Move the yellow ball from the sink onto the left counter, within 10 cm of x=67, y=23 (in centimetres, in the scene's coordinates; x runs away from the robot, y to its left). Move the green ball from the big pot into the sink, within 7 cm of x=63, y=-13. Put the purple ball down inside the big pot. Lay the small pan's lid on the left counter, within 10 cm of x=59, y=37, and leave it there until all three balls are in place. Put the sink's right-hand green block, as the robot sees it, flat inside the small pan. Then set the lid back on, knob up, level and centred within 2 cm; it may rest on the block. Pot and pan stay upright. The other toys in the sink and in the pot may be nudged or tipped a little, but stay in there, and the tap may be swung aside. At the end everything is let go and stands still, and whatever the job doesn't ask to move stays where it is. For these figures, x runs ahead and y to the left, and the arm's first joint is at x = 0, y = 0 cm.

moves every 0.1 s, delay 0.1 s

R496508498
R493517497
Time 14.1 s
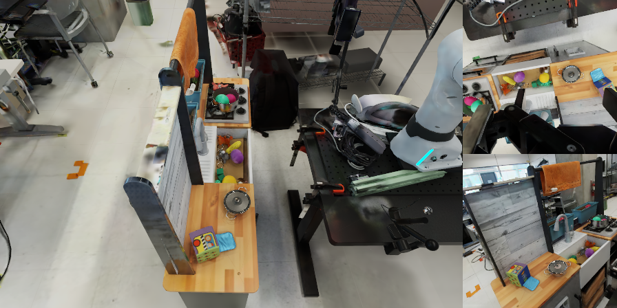C550 R561581399497600502480501402089e682514401

R487530494
R483539491
R483539490
R482541489500499499500
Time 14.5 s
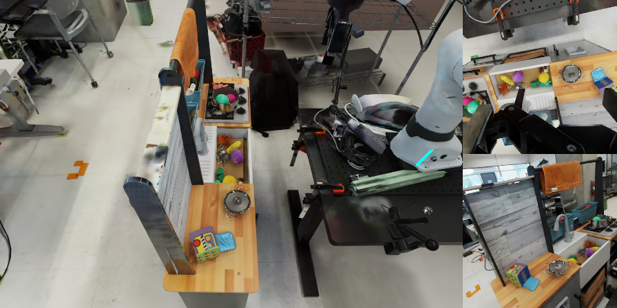C550 R557590398497600502481501402089e679513401

R481541488
R480542487
R485531490
R485532490499500500460
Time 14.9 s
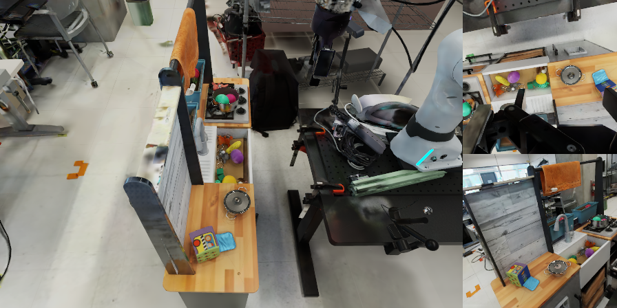C550 R552602396498600502483502401089e672512401

R483533489499500500460
R481539488499499500460
R486531489500500500470
R485533489500500500485
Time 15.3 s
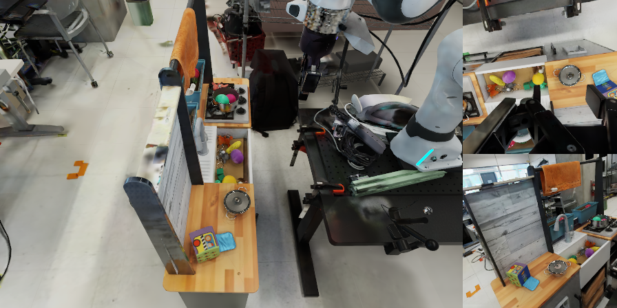C550 R548612394498600501484501401047e664511401

R483535489500500500495
R481539489
R485531491
R484533491500499500500
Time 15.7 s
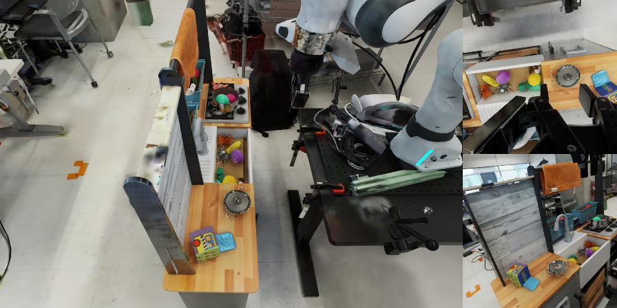C550 R543623391498600500485500401042e655511401

R483535491
R480539490
R484531492501499500500
R482533492
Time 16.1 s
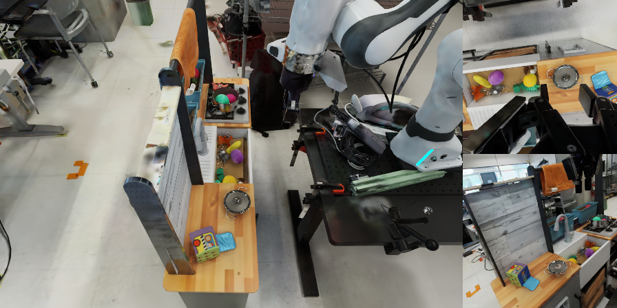C550 R540633389498600499486499401042e646512401

R480534492502498500500
R476538491
R479529492
R478532492501499499500
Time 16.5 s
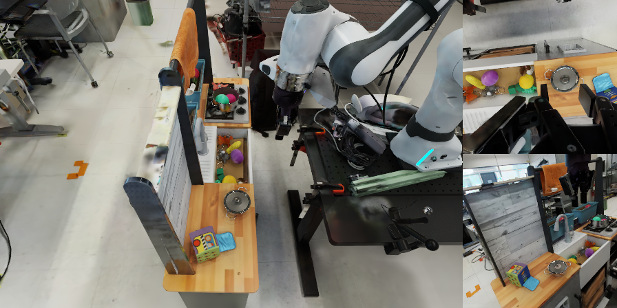C550 R537642387498600500488499401042e638514401

R476534491
R474539490501498500500
R478531492
R478534491
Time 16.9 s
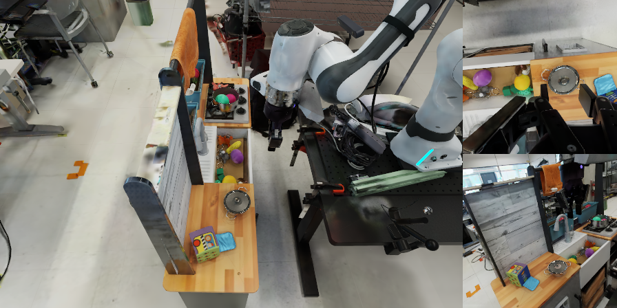C550 R532654385499600499490499400042e626518401

R477535491
R475539490502499501500
R479530492
R478533492
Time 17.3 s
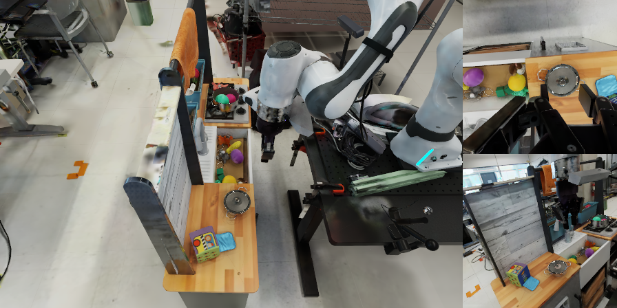C550 R527664383500600499492499400042e616523401

R476536493501499500500
R474540493
R478532495
R477535495502499501500
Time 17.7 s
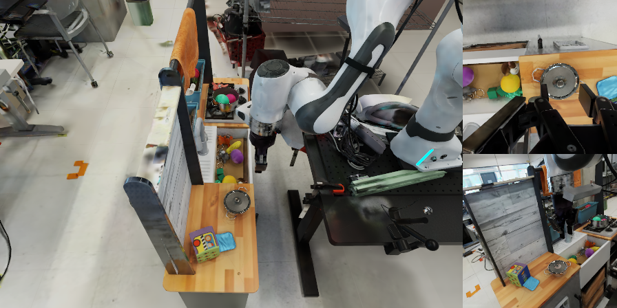C550 R523674380501600498493498400042e608530400

R476537494
R474540493502499501500
R478532494
R477534494
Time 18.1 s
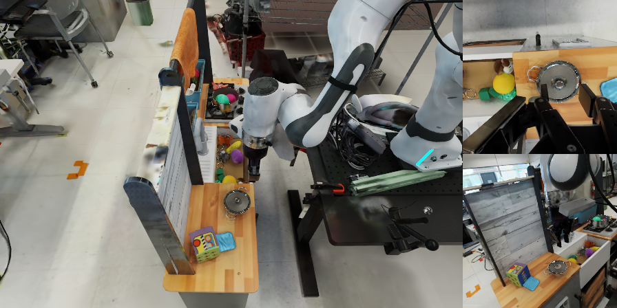C550 R519685378501600498494499400042e600537399

R477533495502499501500
R477532495
R480526496
R481523496
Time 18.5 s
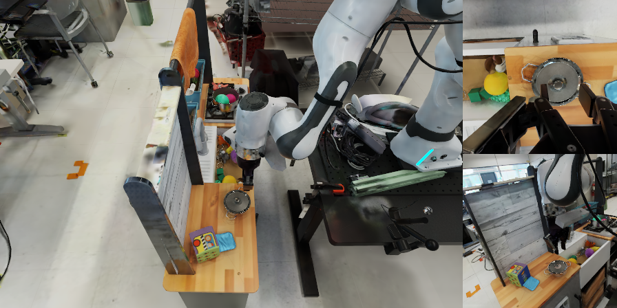C550 R515694377502600498495499400042e594545398

R483519497
R484516498
R486514498
R488511499
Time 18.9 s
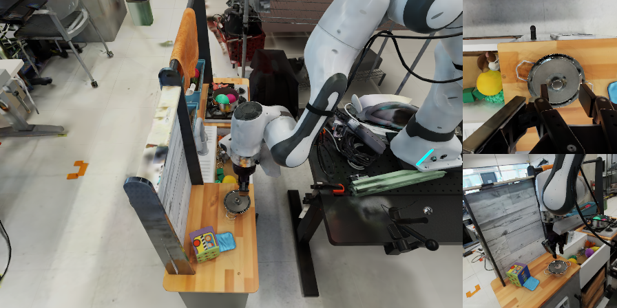C550 R512699375502600498495498400042e590550397

R488510499502499502500
R489509500
R489510500
R489510500
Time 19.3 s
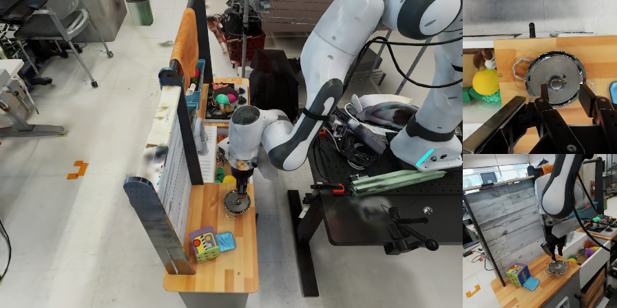C550 R511701375501600498496498400042e589552397

R490509500
R491506500
R492504500
R493502501
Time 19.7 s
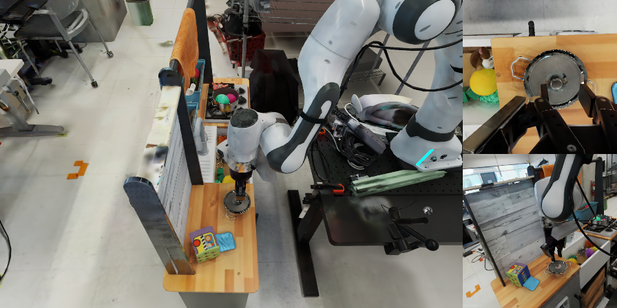C550 R510703375501600498496498400042e588554396

R493501501
R494501501
R496501500
hold
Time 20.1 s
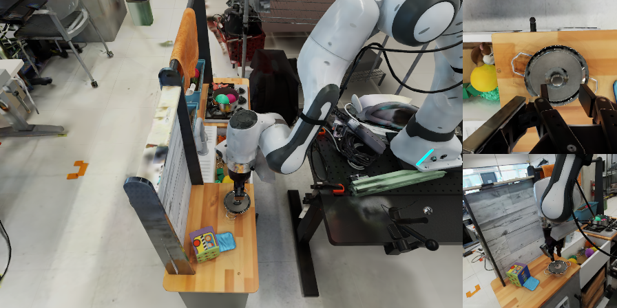C550 R509703375500600500497500400042e587555396

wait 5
R501502500
R501505500
R501506500
R500508500
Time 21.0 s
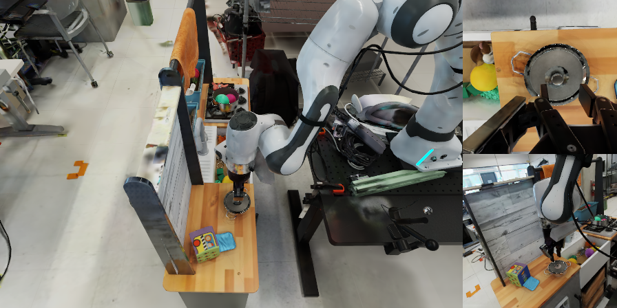C550 R509704375500600500496500400042e587556395

R500509500
R499508500
R499509500
R499509500
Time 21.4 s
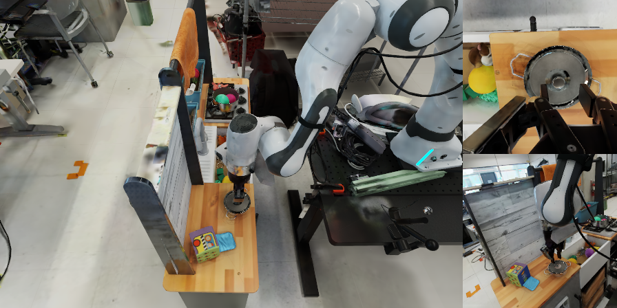C550 R509707375500600500496500400042e586557395

R499508500
R499508500
R499509500
R499507499
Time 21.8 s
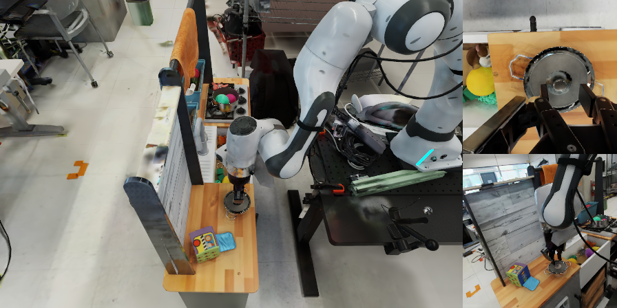C550 R509709375500600500496500400042e585559395

R499508499
R499509499
R499507500
R499508500
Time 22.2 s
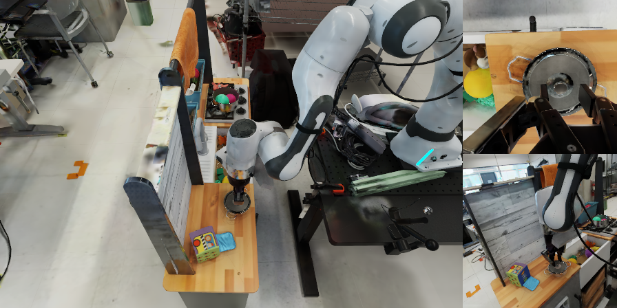C550 R509711375500600500496500400042e585561395

R499508500
R499508500
R499507500
R499506500
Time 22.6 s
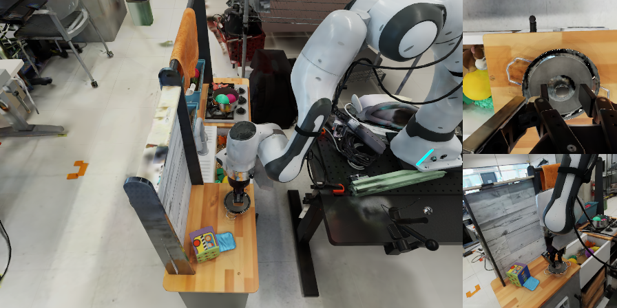C550 R509714375500600500496500400042e584562395

R499505500
R499504499
R499502499
hold
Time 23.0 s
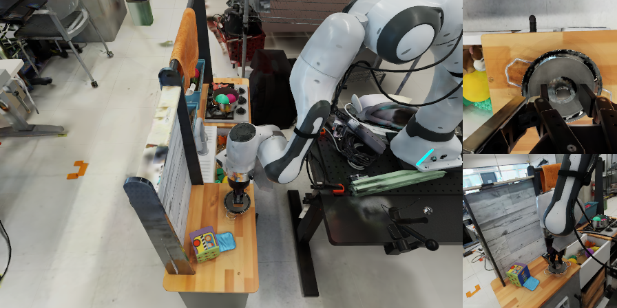C550 R509715375500600500496500400042e584563395

hold
hold
hold
R500500500500500500460
R500500500500500500460
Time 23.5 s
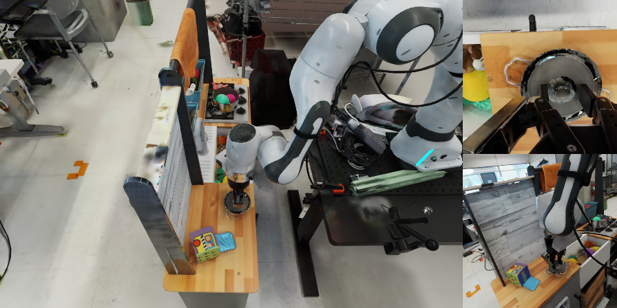C550 R509715375500600500496500400041e584564395

R500499500500500500460
R500499500500500500475
R500499500500500500482
R500499500500500500482
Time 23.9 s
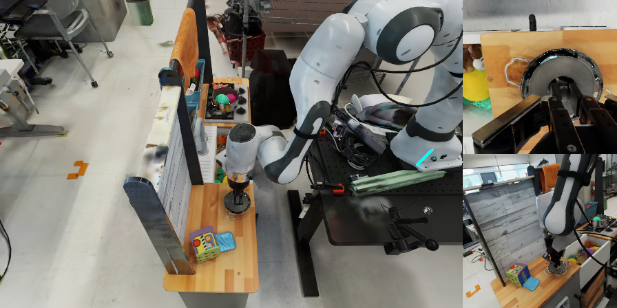C550 R508715375500600500496500400018e584563395

R500489500500500500482
R500479500
R501462490
R503447481
R508447468
R513452460
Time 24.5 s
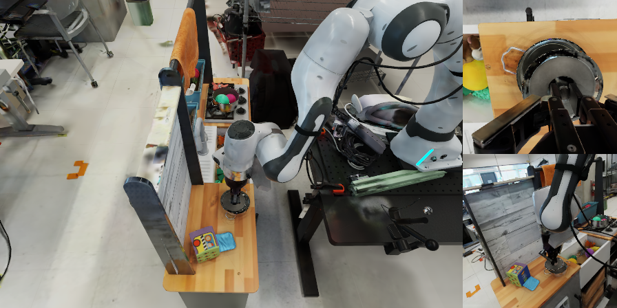C550 R505706371497600500496500400018e586560393

R517462456500500497490
R518474468499500497490
R517483469499501497490
R515487467499501497490
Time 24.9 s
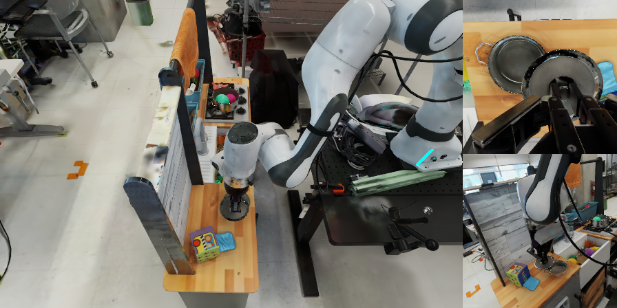C550 R506699359497600501497501400018e589555388

R514488461499501497490
R511488467499501497490
R509490464499500497490
R507493461499500497490
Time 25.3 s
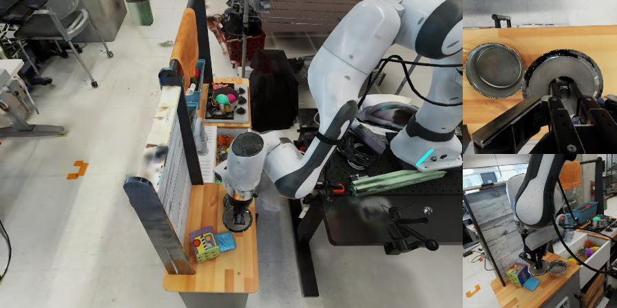C550 R508697347498600501497501400018e590555383

R506496456499501497490
R505499464499501497490
R504505462499501497490
R503510461499501497490
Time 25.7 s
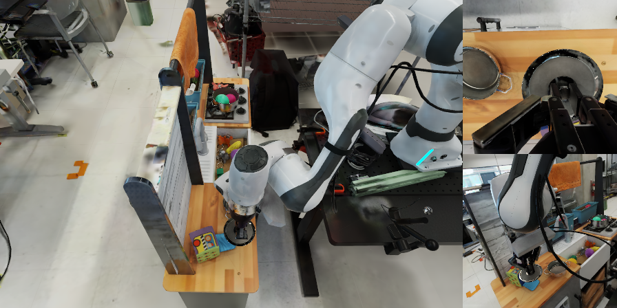C550 R509696337498600501497501400018e591556378

R502514457499501497490
R501511465
R501518466
R501523467
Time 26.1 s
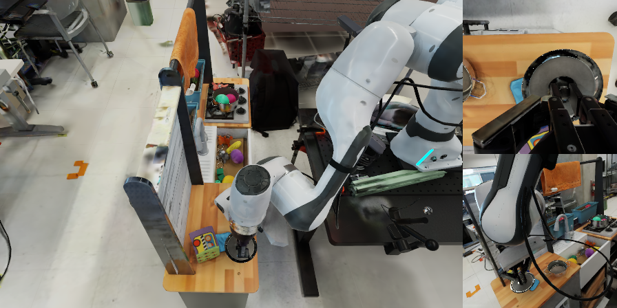C550 R510700325498600501497501400018e590562372

R500523472
R500528477
R499530482
R499523489
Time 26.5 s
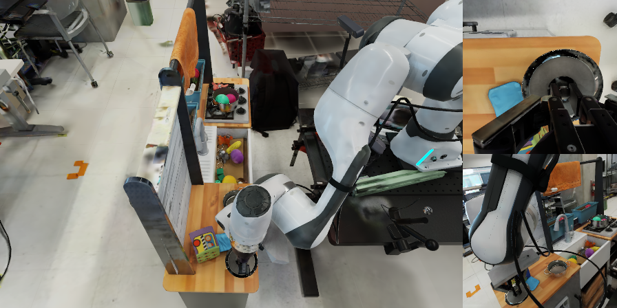C550 R511708318499600501497501400018e589570369

R498521493
R497519496
R497513497
R498512497
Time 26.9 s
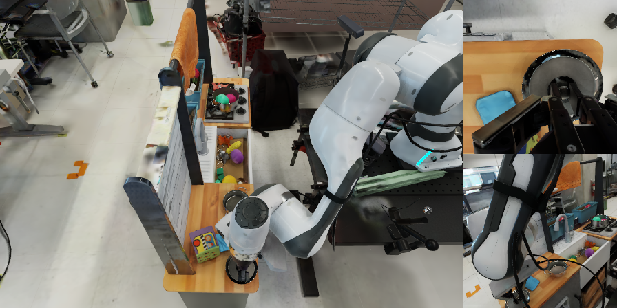C550 R511715317499600501497501400018e588576367

R499511497
R499509497
R499508497
R498508497
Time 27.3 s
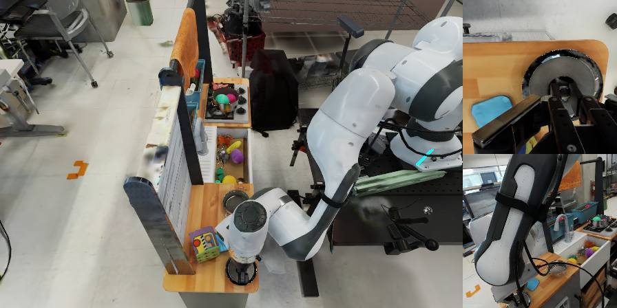C550 R511718316500600501497501400018e588579367

R498506497
R498506497
R499506497
R499505497
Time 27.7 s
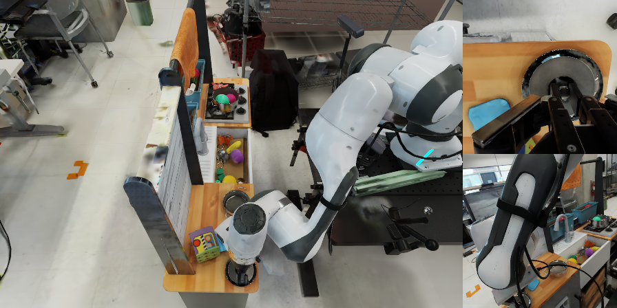C550 R510720316500600501496501400018e587581367

R499505498
R499503498
R498501498
R498500497
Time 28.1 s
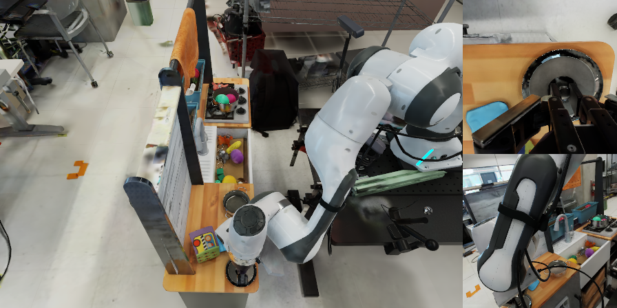C550 R511721316500600501496501400018e587582366

R498499497
R499499497
R499500497
R500500498
R500500498
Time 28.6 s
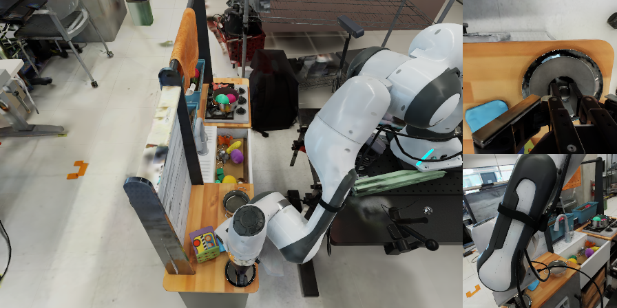C550 R510721316500600501496501400018e587582366

hold
hold
hold
hold
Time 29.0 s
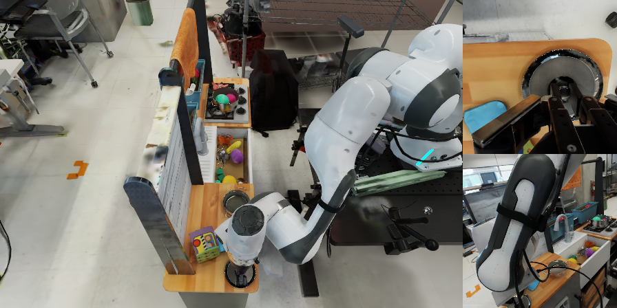C550 R510721316500600500495500400018e587583366

hold
hold
R501500501500499500528
R501500501500500500528
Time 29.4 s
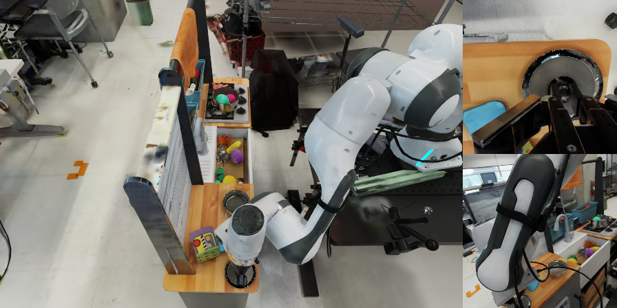C550 R510721316500600500496500400018e587583366

R501500501500500500528
R501500501500500500519
R501500501500500500507
hold
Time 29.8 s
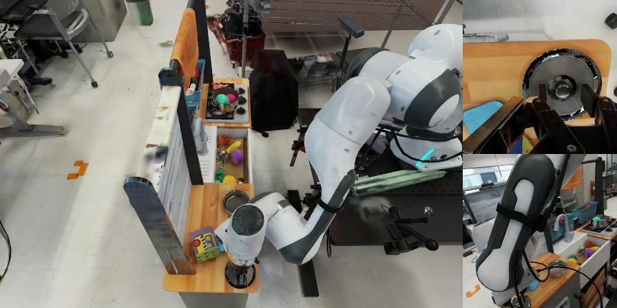C550 R510721316500600500496500400046e587583366

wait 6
R501490501
R501481501
R500467514
R499454528499500501500
R500456542498501501500
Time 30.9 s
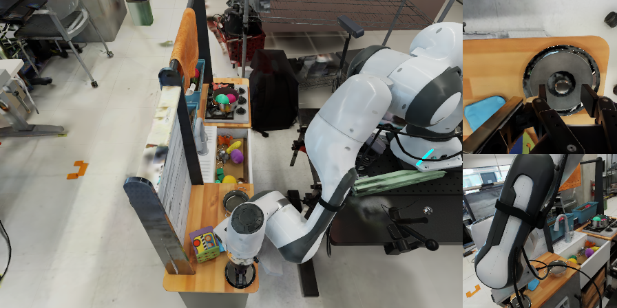C550 R508717317499600500496500400046e587579368

R502463551497501502500
R505472554496501502500
R509481540497501501500
R510486537496501501494
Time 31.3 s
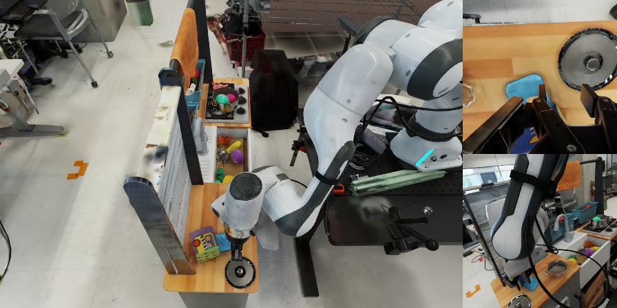C550 R506710330496600498495498400046e587569374

R509488535496501502494
R507489538495501502495
R507489531496500501500
R506489533495500502500
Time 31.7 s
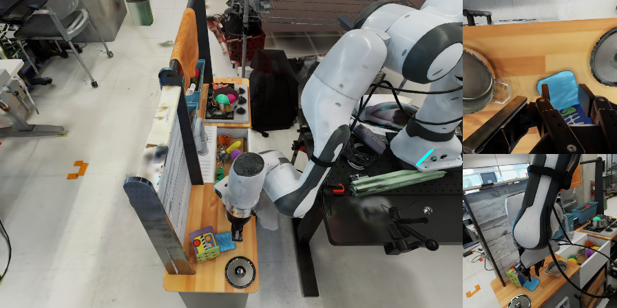C550 R506709344494600496494495400040e586564381

R505489533495501502500
R505490538494501503500
R506490529495501502500
R505491530494501503500
